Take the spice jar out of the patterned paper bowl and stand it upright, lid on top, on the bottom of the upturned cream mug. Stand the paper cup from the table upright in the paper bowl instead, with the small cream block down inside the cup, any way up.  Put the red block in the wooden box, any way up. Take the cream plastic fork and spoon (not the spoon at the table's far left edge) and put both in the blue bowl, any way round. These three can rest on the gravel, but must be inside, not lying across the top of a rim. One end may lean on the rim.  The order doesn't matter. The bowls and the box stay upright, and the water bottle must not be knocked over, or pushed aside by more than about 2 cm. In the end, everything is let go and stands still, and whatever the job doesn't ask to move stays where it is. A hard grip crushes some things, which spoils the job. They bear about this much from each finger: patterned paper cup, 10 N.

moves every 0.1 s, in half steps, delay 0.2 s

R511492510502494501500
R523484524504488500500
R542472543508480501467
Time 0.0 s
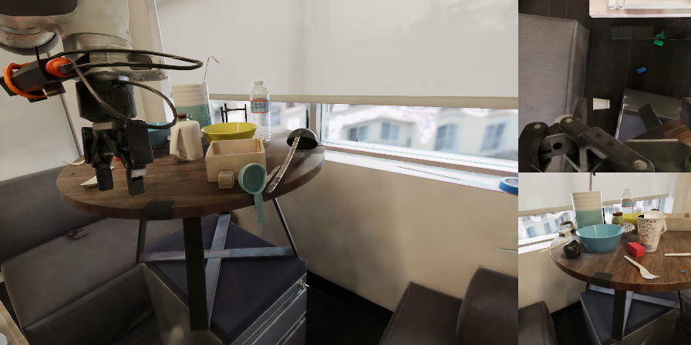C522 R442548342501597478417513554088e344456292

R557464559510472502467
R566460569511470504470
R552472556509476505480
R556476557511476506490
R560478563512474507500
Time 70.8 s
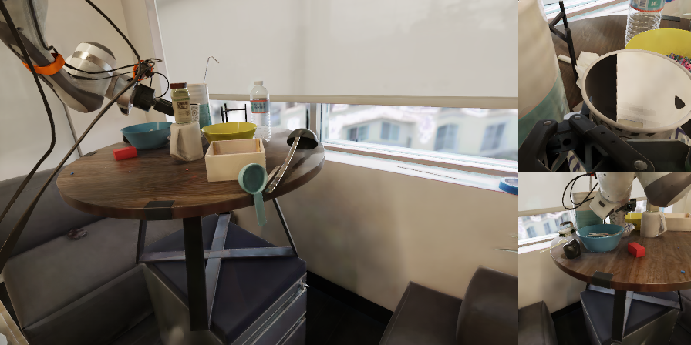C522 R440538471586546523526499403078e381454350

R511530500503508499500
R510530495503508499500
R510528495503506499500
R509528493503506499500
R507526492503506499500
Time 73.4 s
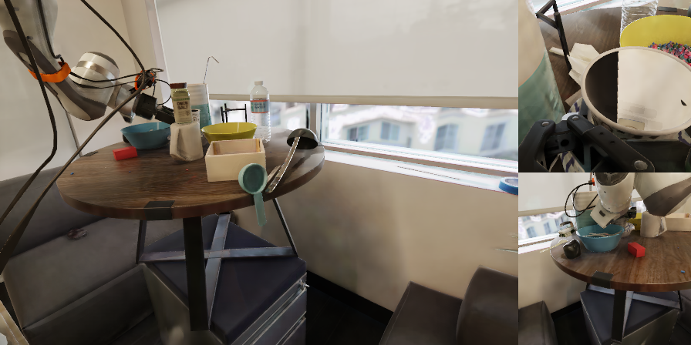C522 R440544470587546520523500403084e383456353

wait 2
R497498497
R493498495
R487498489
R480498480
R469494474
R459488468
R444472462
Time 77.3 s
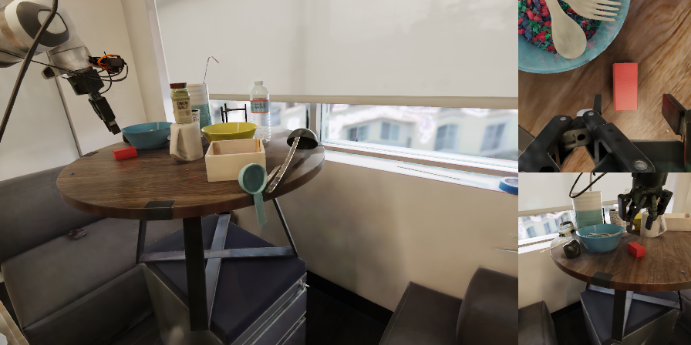C522 R390542441521597515562498421060e361447317

R499494491
R500498494
R500504496
R500506496
R501506498
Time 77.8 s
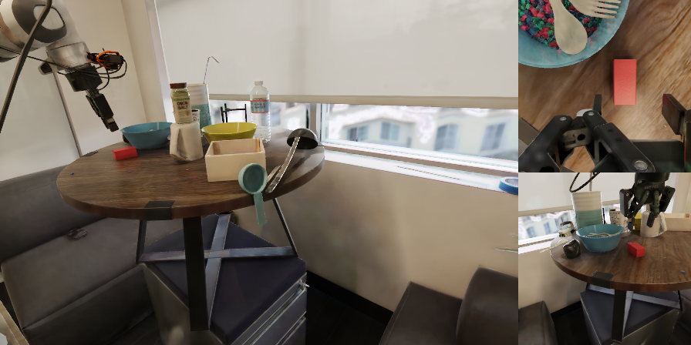C522 R390540440519597515562500422060e360448315

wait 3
R500498504
R500498504
R500498504
R500498504
hold
hold
R502508505
R504518506
R510544508
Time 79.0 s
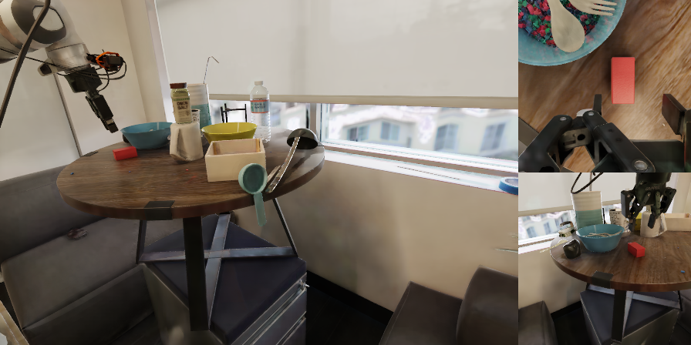C522 R390541440519597515562500422060e360448315

R513562511
R513560511
R517560513
R519554513
R519548513
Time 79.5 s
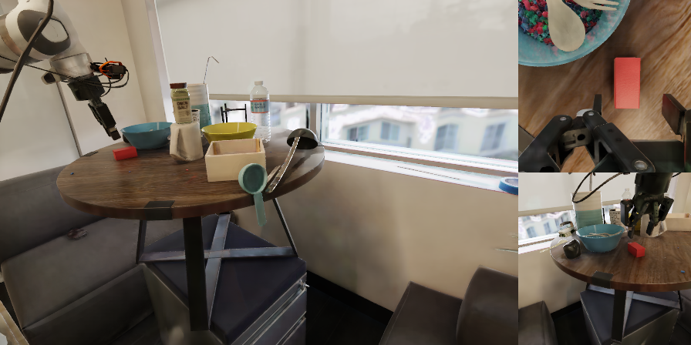C522 R390547440518597516563501422060e361447317

R519544511
R517534511
R516530508
R514528507
R514528507
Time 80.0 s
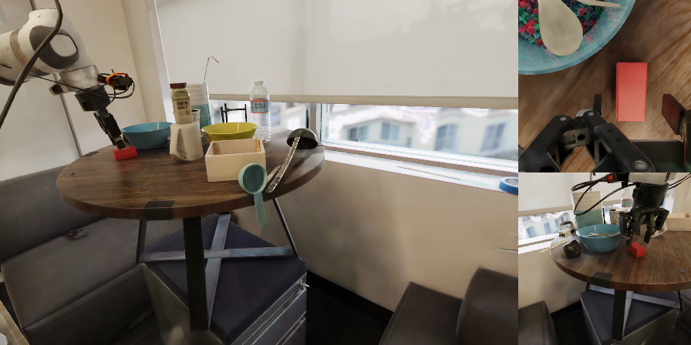C522 R391554442517597516563501423060e363447321

R514530507
R514526507
R514524507
R514520507
R512516507
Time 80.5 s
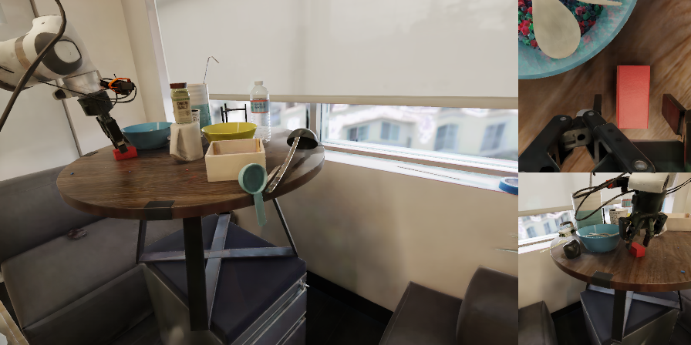C522 R392557442517597516563501423060e364447323

R511514506
R511512506
R511512506
R509510505
R505508504
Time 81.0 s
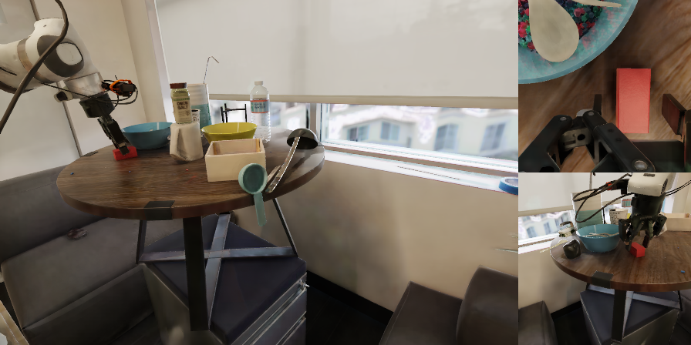C522 R392558442518597516563501422060e364447324

R502504505
R500498504
R499496504
R499496504
R499496502
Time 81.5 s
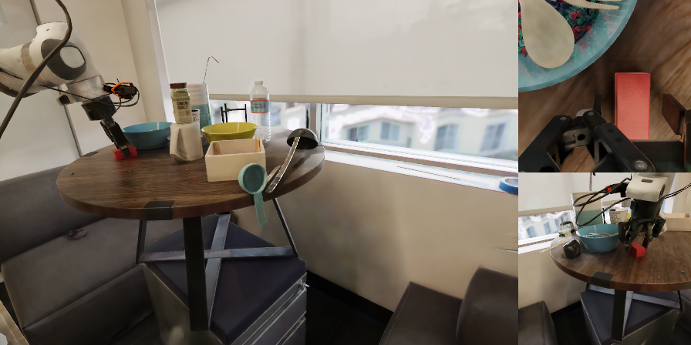C522 R393560443519597515562500422060e365447326

hold
hold
R499500497500500500460
R499502497500500500460
R499502497499500502460
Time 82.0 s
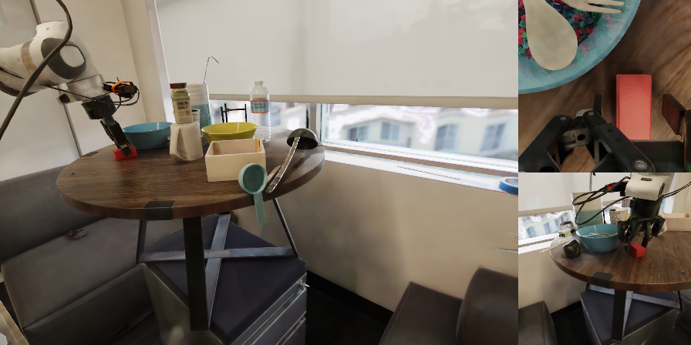C522 R393559443519597516562500422059e365447326

R499502497499500502460
R499502497499500502463
R499502497499500502471
R499502497499500502471
R496486494499502502471
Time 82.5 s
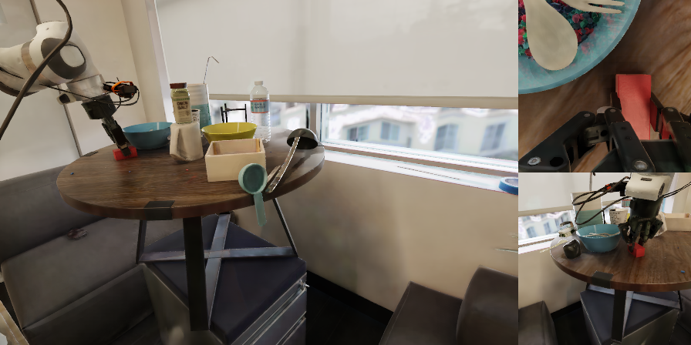C522 R393559443519597516562500422029e365447325

R495470492
R507438469499510502490
R520406446500518500490
R539404429500522500490
R551416419502520501490
R557436416502520501490
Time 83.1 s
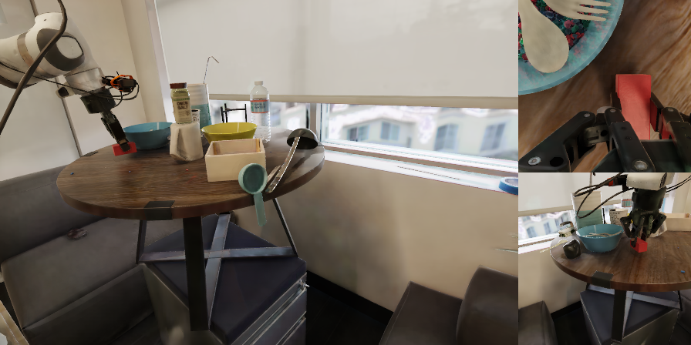C522 R395553441520597514559499419029e363447322

R544460429501514503490
R544474429501512503490
R547480426500510504490
R555482420500510504490
R545482431500506504490
